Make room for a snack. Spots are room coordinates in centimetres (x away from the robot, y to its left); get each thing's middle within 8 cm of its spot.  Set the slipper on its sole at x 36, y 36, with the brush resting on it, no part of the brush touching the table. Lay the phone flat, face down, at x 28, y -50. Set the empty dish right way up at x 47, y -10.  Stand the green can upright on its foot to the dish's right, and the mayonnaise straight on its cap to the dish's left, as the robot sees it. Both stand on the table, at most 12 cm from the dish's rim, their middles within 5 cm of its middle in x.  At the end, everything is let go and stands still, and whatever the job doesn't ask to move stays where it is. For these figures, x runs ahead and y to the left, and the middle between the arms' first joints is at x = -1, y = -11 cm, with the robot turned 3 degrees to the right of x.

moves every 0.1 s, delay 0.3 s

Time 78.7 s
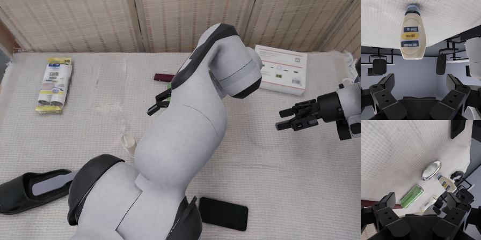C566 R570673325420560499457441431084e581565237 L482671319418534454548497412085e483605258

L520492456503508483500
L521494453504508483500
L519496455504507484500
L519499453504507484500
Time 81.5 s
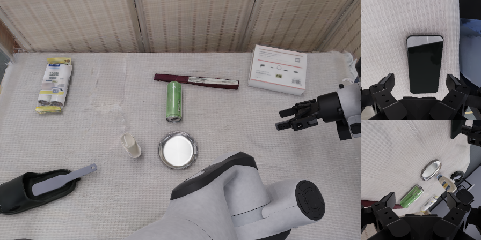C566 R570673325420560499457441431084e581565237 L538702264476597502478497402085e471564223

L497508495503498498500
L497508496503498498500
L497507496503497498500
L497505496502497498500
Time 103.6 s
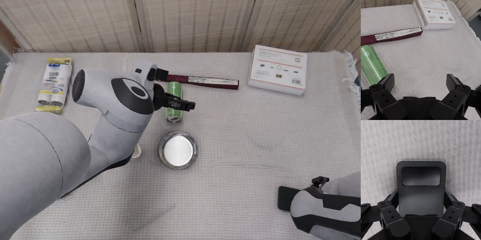C566 R602717271499600500478500402072e578558222 L502673342564572526572457445085e445562234

R499501497500500499512
R499501497500500500512
R498500498500500500506
R498499500
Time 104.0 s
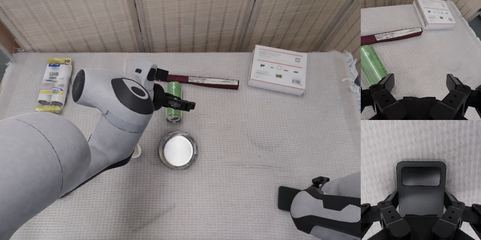C566 R602717271500600500478500402075e578558222 L502673342564572526572457445085e445562234

R498498501
R499498501
R499498501
R499498500
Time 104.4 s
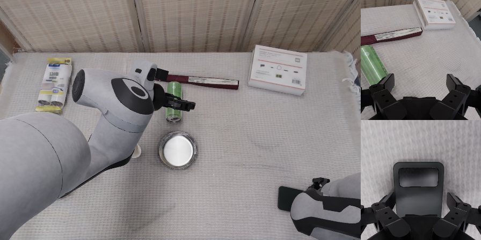C566 R602718270500600499478499402084e579558223 L502673342564572526572457445085e445562234

R499498500
R500498500
R500490500 L499503502499498502500
R500482500 L498506504499496504500
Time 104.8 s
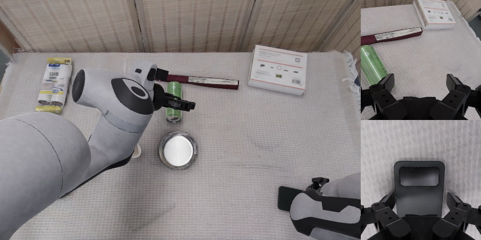C566 R602718270500600500478500402084e579558223 L502673342564572526572457445085e445562234

R499468502 L497510506497493507500
R497456502 L497514507496490509500
R496449503 L497515508496489510500
R494446507 L496517510496488511500
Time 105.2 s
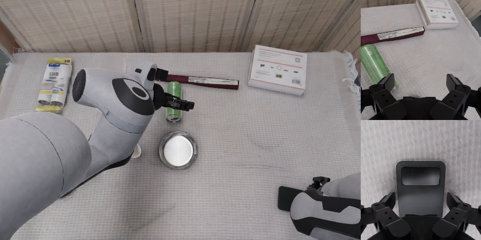C566 R602716271500600501478501403084e577557221 L501674342561574527574458447085e445562234

R492446511 L495519511495487512500
R491452512 L494519512495487512500
R490453516 L494519513495486512500
R490454519 L493519514496486512500
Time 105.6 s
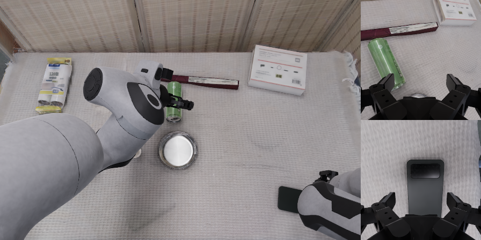C566 R602704274500600501478501403084e571553209 L500679344550582530583465456085e447563236

R491456520 L494518514496486511500
R491456521 L493519514496486512500
R492460519 L493519514496486512500
R493464516 L494518514496487511500
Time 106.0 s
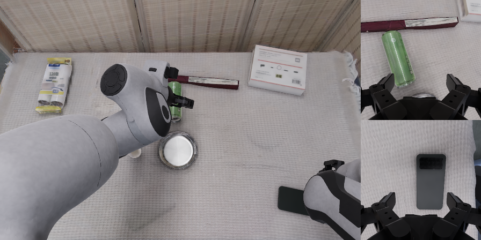C566 R599691278500600502479502402084e565552197 L497685346534589530592475468085e452565238

R495473511497501501500 L496514511497490508500
R496480508497501501500 L495514510496490508500
R496485505497501501500 L493514510495489509500
R496487504497501500500 L492514510495489509500
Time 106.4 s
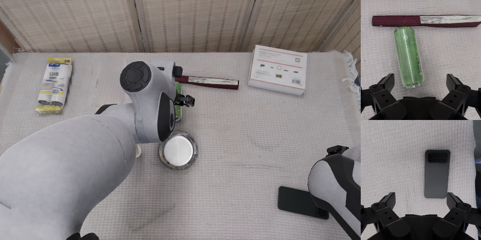C566 R597680284500600502479502402084e562552192 L495690349520593530597486480085e459568240

R496489503497501500500 L494512510496491508500
R497491502497501500500 L495511508497493506500
R498493500497500500500 L495511507497494505500
R499494499497500501500 L495511506497494504500
